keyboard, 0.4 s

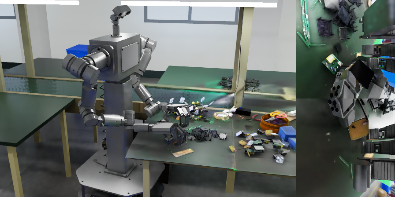R 156 847 1587, 37 93 4, -63 22 75, 30, tips -58 -69 135, -70 -116 136, -36 -112 119, -6 -90 64. L 173 774 1653, -10 88 -47, 79 -21 -58, 34, tips -56 86 125, -64 133 123, -33 139 122, -11 105 32. Base. Camera 867, 0 34 94, 100 0 0

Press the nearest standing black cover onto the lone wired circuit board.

R> x1 L> d5 f9 w14 i7 q2 l5 x1
